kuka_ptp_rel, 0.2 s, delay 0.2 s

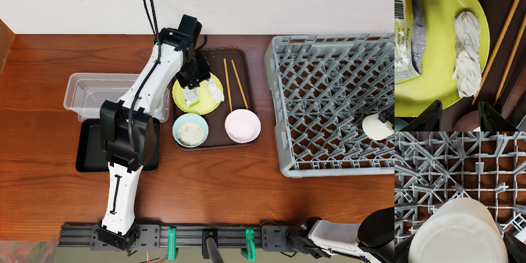R joints -39 91 80 -52 -7 5, 302 -486 200, 40 -20 -89, -66 -74 -13, 64. L joints -20 136 125 -64 17 -47, 478 23 113, 15 -37 -92, 38 -84 39, 29. Camera 64 36 792, 33 1 -94, 1 -100 0

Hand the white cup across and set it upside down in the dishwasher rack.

R: PTP_REL {A1 -0.14, A2 0.74, A3 0.85, A4 -0.42, A5 1.01, A6 -0.85}
R: GRIP(51.6)
L: GRIP(30.1)
